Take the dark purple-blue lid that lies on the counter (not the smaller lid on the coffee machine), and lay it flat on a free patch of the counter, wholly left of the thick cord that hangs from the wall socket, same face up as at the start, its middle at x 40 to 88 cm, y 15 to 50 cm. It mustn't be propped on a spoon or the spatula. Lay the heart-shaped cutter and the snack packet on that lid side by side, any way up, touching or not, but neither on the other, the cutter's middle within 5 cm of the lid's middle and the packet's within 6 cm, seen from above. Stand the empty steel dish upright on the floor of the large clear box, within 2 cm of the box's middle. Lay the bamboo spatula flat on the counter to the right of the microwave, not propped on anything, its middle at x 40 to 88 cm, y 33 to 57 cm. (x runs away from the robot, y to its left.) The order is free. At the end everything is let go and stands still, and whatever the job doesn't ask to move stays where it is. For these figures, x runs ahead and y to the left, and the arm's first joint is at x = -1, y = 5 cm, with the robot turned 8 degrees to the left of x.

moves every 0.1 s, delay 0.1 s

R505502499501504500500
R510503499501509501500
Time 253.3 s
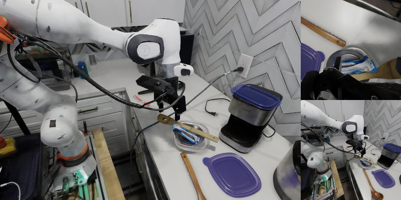C536 R519605365505599484438516577087e399520354

R520506498503516501500
R529507497504522501500
R536508496505526501495
R541510496505528501495
R543510497505529500488
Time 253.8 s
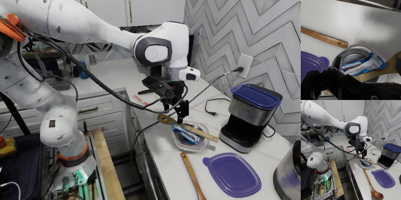C536 R524608365501599487455512588084e406519356

R544510497505529500492
R544510497505529499485
R544509497505529499492
R544509496505529499485
R543508496505529498492
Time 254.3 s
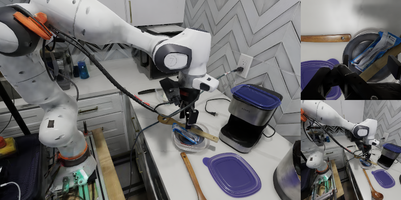C536 R536612364497600493488506599065e421519361

R544509496504530498485
R543509496504530498491
R543509497504529497491
R541508497504527497500
R533506497503521498500
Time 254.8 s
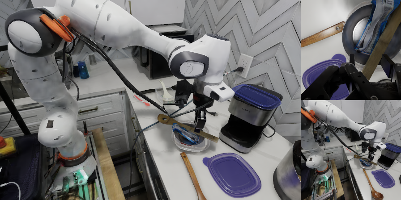C536 R549616362498600499524501597047e433521363

R529505497503518498500
R526503498503516498500
R524502498502515497500
R522502498502513498500
R519501498502511498500
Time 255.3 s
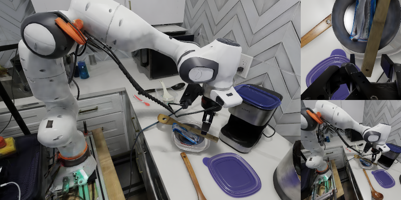C536 R556619362500600502543498590046e440523364

R518501498502510498500
R517501498501510498500
R517502498501510498500
R516501499501509498500
R513501499501507498500
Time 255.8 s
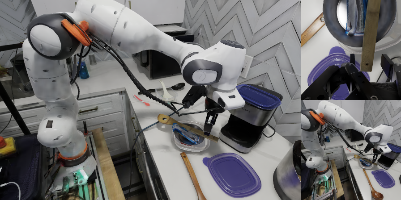C536 R560620361501600503552497585046e442524365

R511500499501505498500
R509499499501503499500
R508498499501503499500
R507498499
R507498499
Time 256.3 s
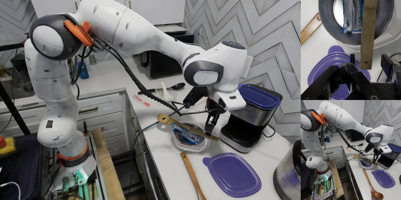C536 R562620361502600503555496583046e444525365

R506499499
R504500500
R502500500
hold
hold
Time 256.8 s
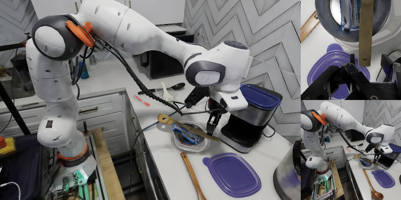C536 R563620361503600504557495582046e445525365

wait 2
R500509500
R501516500
R502521499
R501520499
R499518499
R498515500
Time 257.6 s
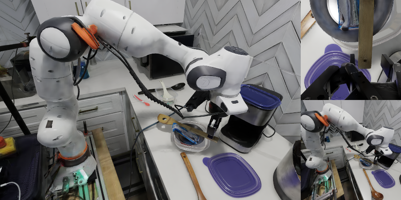C536 R565624361503600504557496582046e447526366

R497513500
R496512501
R496512501
R496512501
R496512501
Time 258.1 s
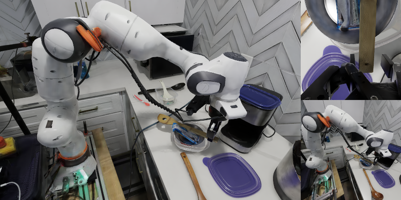C536 R565629361503600503558496581046e449527366

R496509501
R495506501
R495504501
R495503501
R495502502
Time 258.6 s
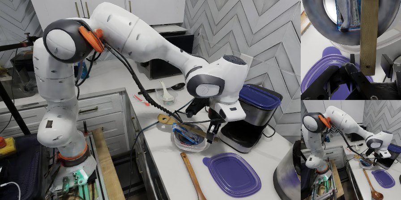C536 R565631361502600503558496581046e450527366

R495502502
R496502502
R496500502
R497499501
R497497501
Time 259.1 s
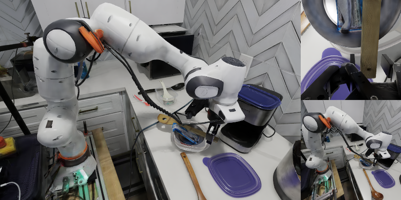C536 R565632361503600503557496582046e449527366

R497497501
R498497500
R499498500
hold
hold
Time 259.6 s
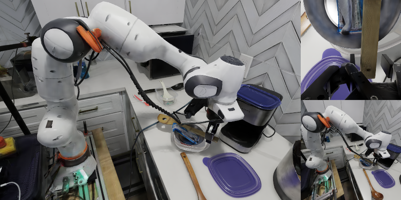C536 R564631361503600504557495582046e448527366

hold
hold
R501501499500500500460
R501501500500500500460
R501500500500500500460
R501500500500500500467
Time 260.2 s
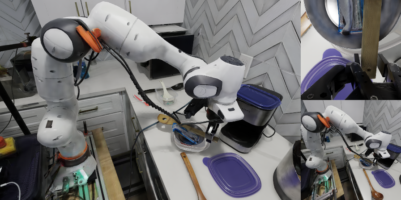C536 R564631361503600504557495582029e448527366

R501500500500500500475
R501500500500500500475
R501498500500502500475
R501496500500505500490
R501487500500507500490
R501478500500509500490
R498471502500507500490
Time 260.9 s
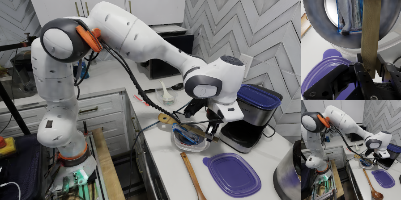C536 R564630361504600504559494580025e447526366

R493467504500505501490
R488473506500502502490
R486480507499501503490
R486487507498501503490
R485492506498501503490
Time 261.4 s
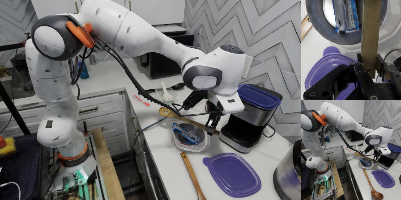C536 R564622363506600506560492579025e444525365

R484494505498501503490
R483495504498500503490
R484494503497501503490
R486495501497501503490
R488495500497501503490
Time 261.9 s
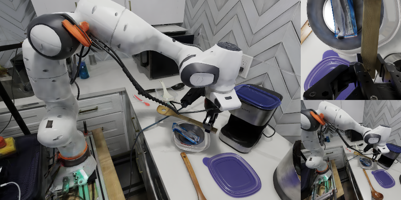C536 R561621365505600506559492580025e442524365

R489496499497502503490
R490497499498502503490
R491497499498502503490
R493497499498501502490
R495497499
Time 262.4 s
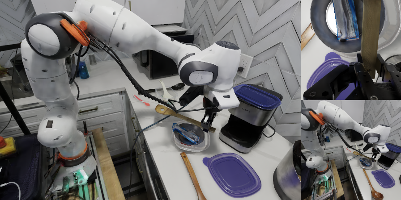C536 R560620365504600505560494580025e441523365

R497499499
hold
hold
hold
hold
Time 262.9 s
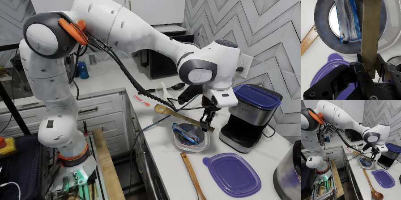C536 R558620365503600504560495580025e440523365

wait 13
R492498506500498500490
R483496513500496500490
R471495522500494500490
R462493528500493500490
R458492532500492499490
R457492534500493499490
